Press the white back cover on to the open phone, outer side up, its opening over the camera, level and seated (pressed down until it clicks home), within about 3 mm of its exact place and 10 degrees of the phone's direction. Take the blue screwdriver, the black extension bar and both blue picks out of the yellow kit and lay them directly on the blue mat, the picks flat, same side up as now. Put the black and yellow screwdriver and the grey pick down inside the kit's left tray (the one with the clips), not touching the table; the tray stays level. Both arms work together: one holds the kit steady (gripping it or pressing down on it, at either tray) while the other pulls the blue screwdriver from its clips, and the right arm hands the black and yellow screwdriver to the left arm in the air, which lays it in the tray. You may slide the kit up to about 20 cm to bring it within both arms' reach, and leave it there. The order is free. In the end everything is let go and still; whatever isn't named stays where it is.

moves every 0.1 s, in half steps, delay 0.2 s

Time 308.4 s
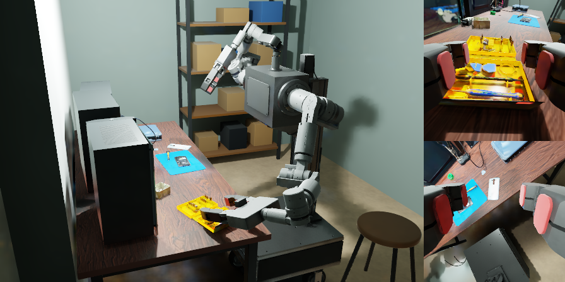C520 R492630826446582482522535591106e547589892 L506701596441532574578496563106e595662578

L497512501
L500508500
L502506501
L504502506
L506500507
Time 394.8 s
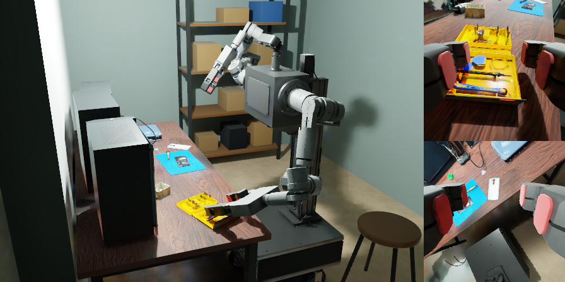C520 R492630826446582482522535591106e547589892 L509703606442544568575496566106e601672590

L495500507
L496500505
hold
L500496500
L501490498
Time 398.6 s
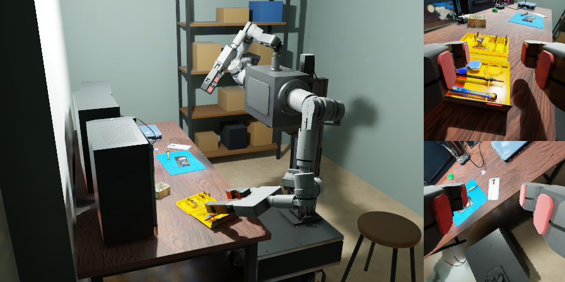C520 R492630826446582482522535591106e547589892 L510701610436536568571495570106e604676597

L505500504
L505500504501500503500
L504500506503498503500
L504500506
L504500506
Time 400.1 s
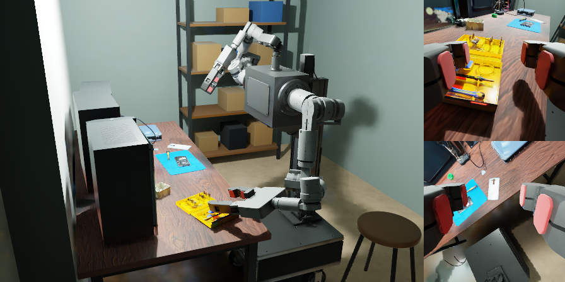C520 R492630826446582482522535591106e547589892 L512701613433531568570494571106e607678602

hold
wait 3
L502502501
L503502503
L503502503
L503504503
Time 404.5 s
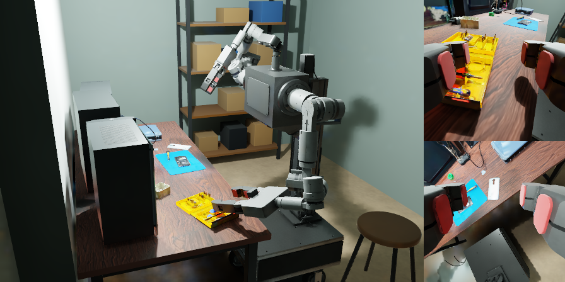C520 R492630826446582482522535591106e547589892 L516702617433531568570494571106e609680606

L502498505
L502498505
hold
hold
hold
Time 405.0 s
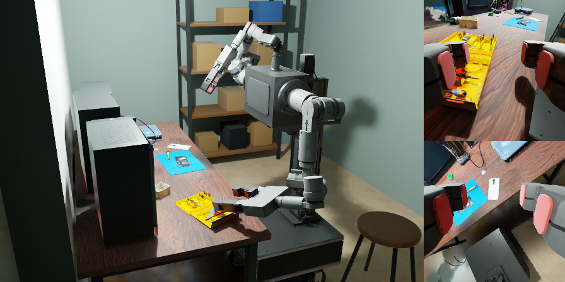C520 R492630826446582482522535591106e547589892 L517702618433531568570494571106e610680607

hold
L500500500
L501502503
L503504503
hold
L500502500
L500504500
L500504500
L500504500
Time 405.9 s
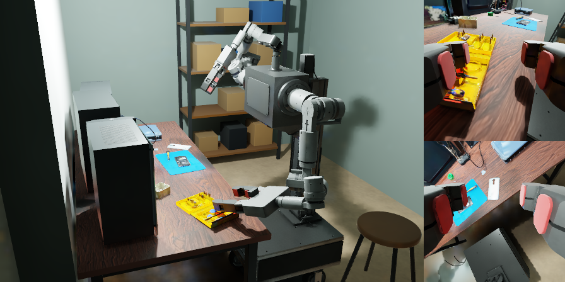C520 R492630826446582482522535591106e547589892 L517703619433531568570494571106e610680608

L500506500
L500506500
L500504500
L498504499
L498504499
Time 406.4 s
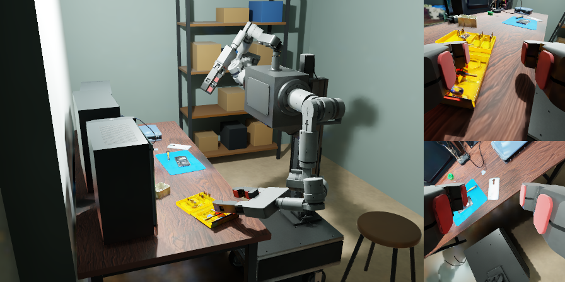C520 R492630826446582482522535591106e547589892 L517704619433531568570494571106e610680608

L500504500
L499504497
L497502497
hold
L497502497
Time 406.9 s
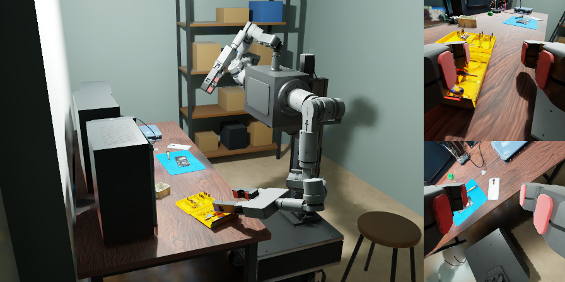C520 R492630826446582482522535591106e547589892 L517704619433530568570496571106e610680608

L497502497
L497502497
L497502497
L497502497
L497502497
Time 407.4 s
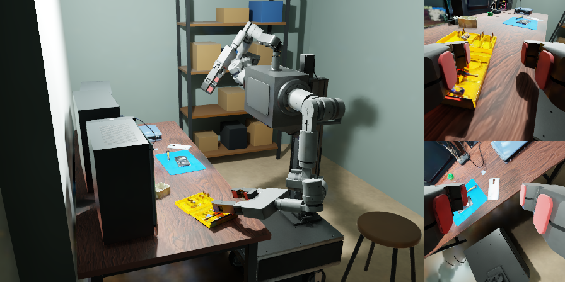C520 R492630826446582482522535591106e547589892 L516704619433530568570495571106e610680608

L499502497
hold
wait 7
L498498499
hold
L499498497
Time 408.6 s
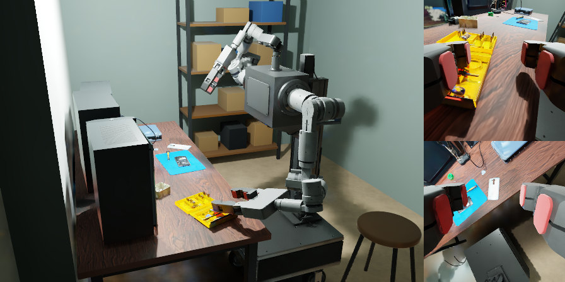C520 R492630826446582482522535591106e547589892 L516704618433530568570495571106e609680607

hold
L497498497
L497498497
hold
L497500497
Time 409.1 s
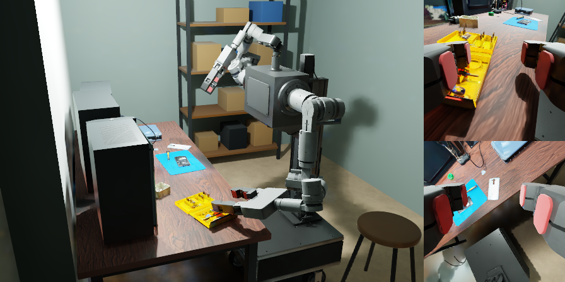C520 R492630826446582482522535591106e547589892 L515704618433530568570494571106e609680607

L495500496
hold
L498502499
L497502497
L499502497
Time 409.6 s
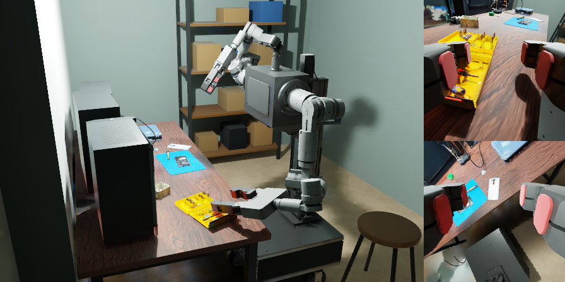C520 R492630826446582482522535591106e547589892 L515704617433530568570494571106e609680606

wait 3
L502500501
L501500503
L503500503
L505500504
L503500503
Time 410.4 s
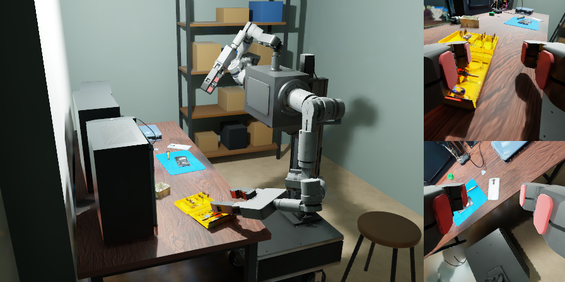C520 R492630826446582482522535591106e547589892 L515704617433530568570494571106e609680606

L502502505
L502502505
L502502505
hold
hold
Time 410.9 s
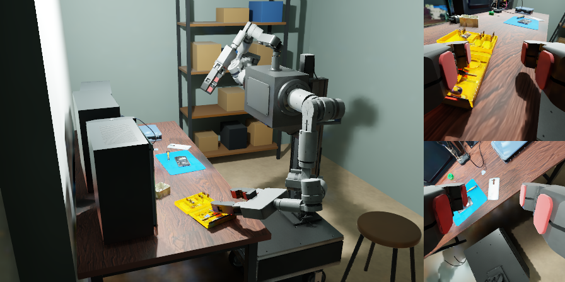C520 R492630826446582482522535591106e547589892 L515705618433531568570494571106e609680607

L501502503
L500502504
L500502504
hold
L500498500
L500496500
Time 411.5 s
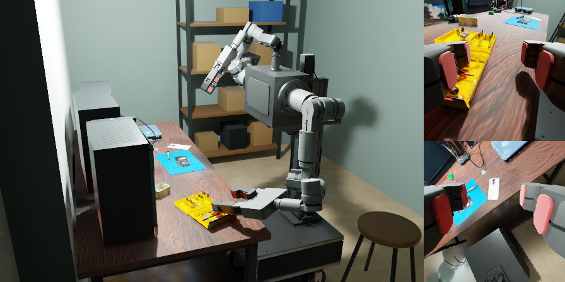C520 R492630826446582482522535591106e547589892 L515705619433531568570494571106e609680608

hold
L499498497
L497498497
hold
L496498499
L497498497
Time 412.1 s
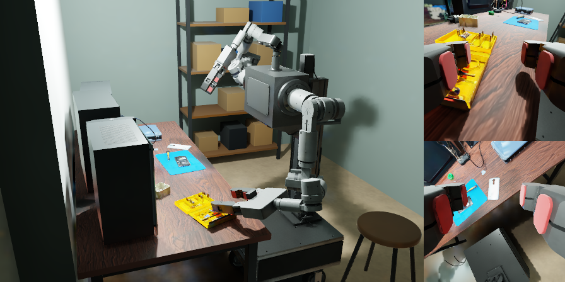C520 R492630826446582482522535591106e547589892 L515705619433530568570494571106e609680608

L497500497
L496500499
L496498499
L497498497
L497498497
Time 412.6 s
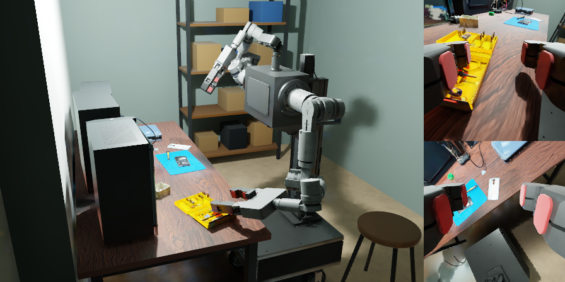C520 R492630826446582482522535591106e547589892 L514704618433530568570494571106e609680607

L497498497
hold
L496500499
L496500499
L497500497
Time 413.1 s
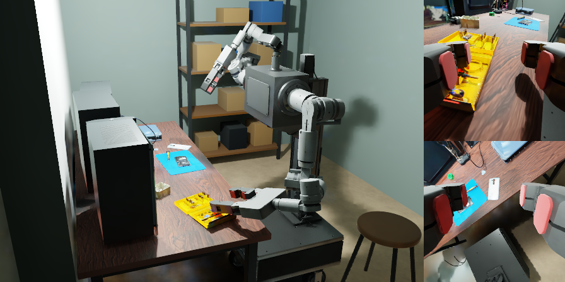C520 R492630826446582482522535591106e547589892 L514704617433530568570494571106e608680606

hold
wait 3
L501500503
L503500503
L503500503
L505500504
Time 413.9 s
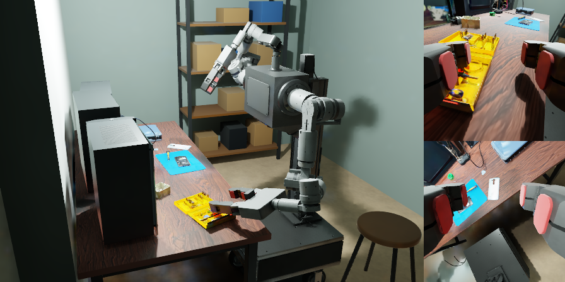C520 R492630826446582482522535591106e547589892 L513704617433530568570494571106e608680606

L504500501
L503500503
L503500503
L503502503
L503502503
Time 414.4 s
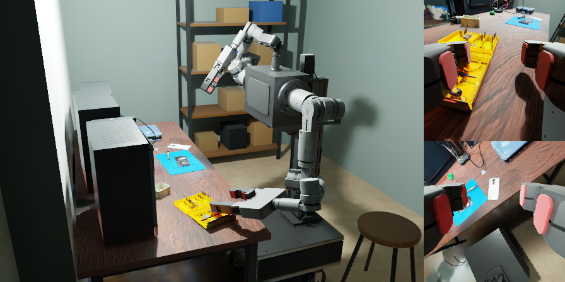C520 R492630826446582482522535591106e547589892 L514704617433531568570494571106e608680606

L503502503
L503502503
L505502504
L503502503
L502502501
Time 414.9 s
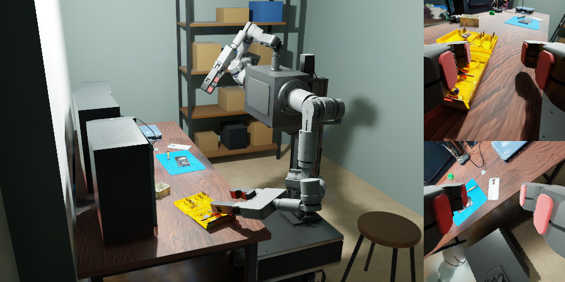C520 R492630826446582482522535591106e547589892 L515705618433531568570494571106e609680607

L500502500
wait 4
L500500500
L499500497
L497500497
L497500497
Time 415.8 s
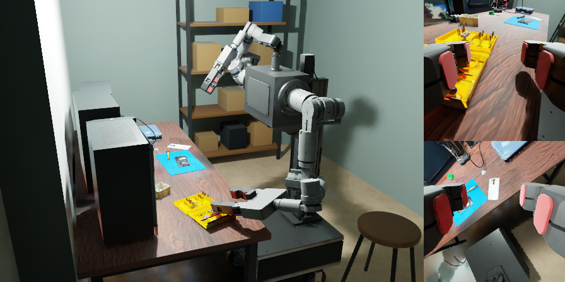C520 R492630826446582482522535591106e547589892 L515705618433531568570494571106e609680607

L497500497
L497500497
L497500497
L494500498
L496500499
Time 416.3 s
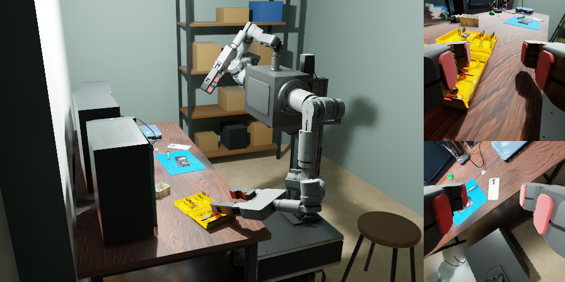C520 R492630826446582482522535591106e547589892 L514705618433530568570494571106e609680607

L497500497
L495500496
L497500497
L497500497
L497500497
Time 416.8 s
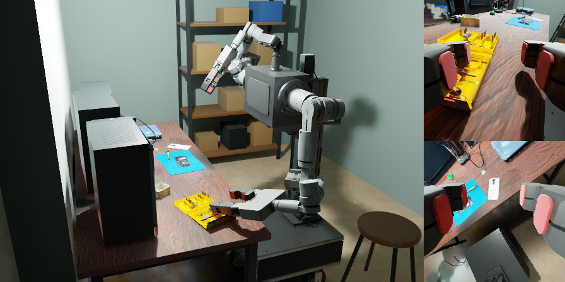C520 R492630826446582482522535591106e547589892 L513705617433530568570493571106e608680606

L497500497
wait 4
L502500501
L505500504
L510498508
L512496509
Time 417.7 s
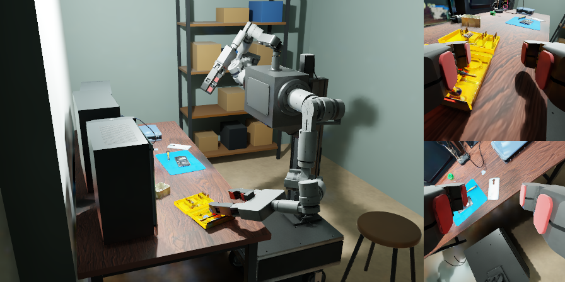C520 R492630826446582482522535591106e547589892 L513705617433530568570493571106e608680606

L511482506499502504500
L507470503
L504464500500506506500
L501464496501508509500
L492476488502506507500
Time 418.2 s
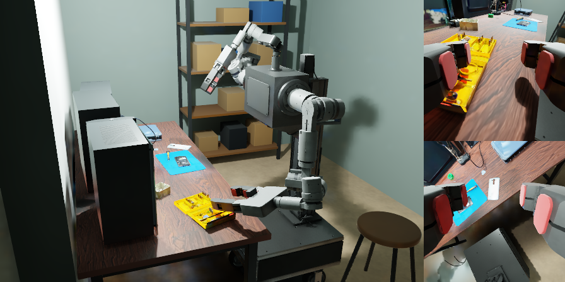C520 R492630826446582482522535591106e547589892 L515701618434529569571496570106e608680606

L483490483500506506500
L479496482498506506500
L487498489
L486500491
L480504486501502503500
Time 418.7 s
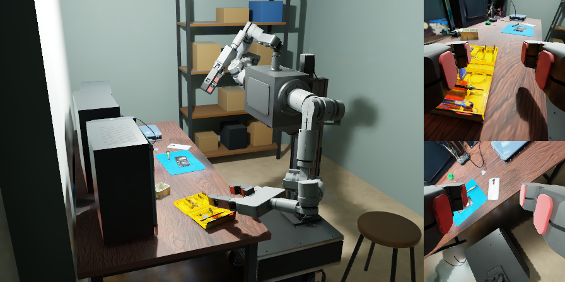C520 R492630826446582482522535591106e547589892 L512696615436525572575500566106e605677598

L478506483500504504500
L478506483
L482504485499502504500
L483506487
L485506488501502503500
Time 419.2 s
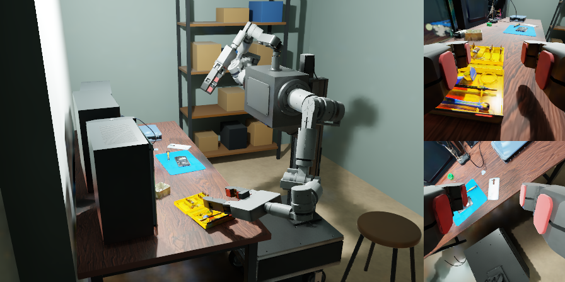C520 R492630826446582482522535591106e547589892 L507698611437524574576501565106e602674593

L487506489501504503500
L488506491
L488506491499502502500
L490506492
L490504492499500502500
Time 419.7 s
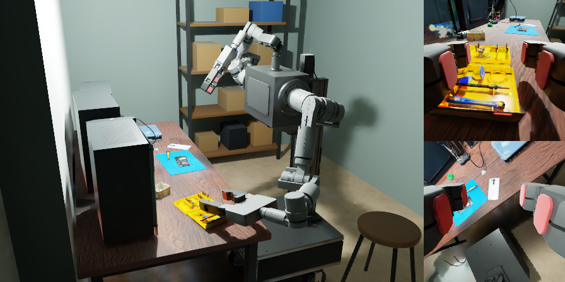C520 R492630826446582482522535591106e547589892 L503699608438522576578503563106e599670588

L492504493
L495504496499502502500
L495504496
L495504496
L495504496
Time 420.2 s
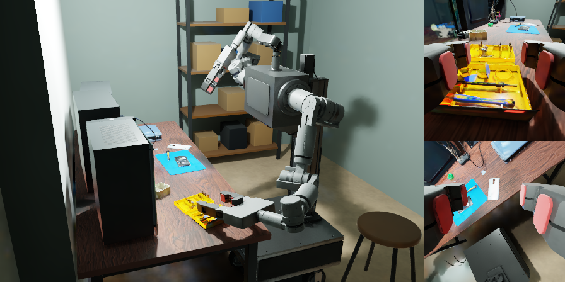C520 R492630826446582482522535591106e547589892 L501701607439521576578504562106e597668585

L495504496501502503500
L495502496
L497502497
L497502497
L497502497
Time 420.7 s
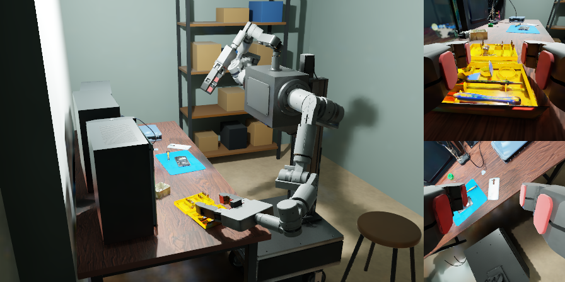C520 R492630826446582482522535591106e547589892 L500702606439520577579505561106e595666582

L497502497
L498502499
L496502499
L497502497
L499504497
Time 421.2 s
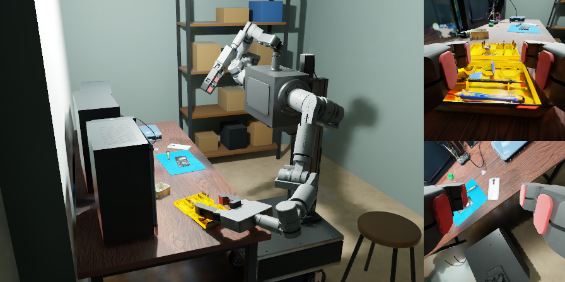C520 R492630826446582482522535591106e547589892 L499702605439520577579505561106e595665581

L500504500
L500504500
L498504499
L498504499
hold
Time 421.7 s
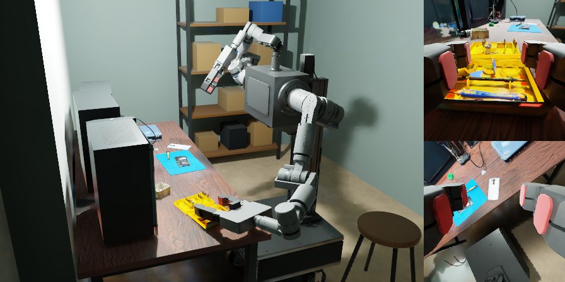C520 R492630826446582482522535591106e547589892 L499703605439520577579505561106e594664580

hold
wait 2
L503500499499500502460
L503500497499500502460
L501500496500500500460
L503502499500500500460
